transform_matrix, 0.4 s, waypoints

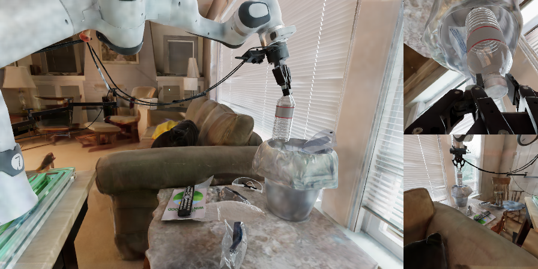R 817 136 459, 25 -25 -94, 78 62 5, 32. Camera 326 -478 483, 26 93 -25, 96 -27 2
matrix: -0.568 0.784 0.251 0.817 0.745 0.619 -0.249 0.136 -0.351 0.046 -0.935 0.459; gripper: 0.032

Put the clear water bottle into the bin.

matrix: -0.567 0.779 0.269 0.819 0.745 0.624 -0.235 0.143 -0.351 0.067 -0.934 0.479; gripper: 0.000
